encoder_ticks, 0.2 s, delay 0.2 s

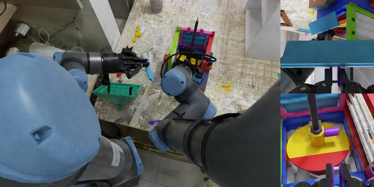R joints -36 -118 -130 -3 50 61, 540 -19 162, 67 -17 -73, -24 -97 0, 13. L joints -51 -90 -140 -65 28 -67, 460 155 281, 40 -81 -42, 88 47 -6, 13. Camera 91 7 885, 36 21 -91, 23 -96 -13
1643,706,574,2009,2620,2742,13,1464,1018,459,1307,2364,1290,13

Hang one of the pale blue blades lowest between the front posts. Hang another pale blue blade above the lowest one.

1638,702,579,2011,2622,2737,0,1459,1013,450,1325,2350,1281,0
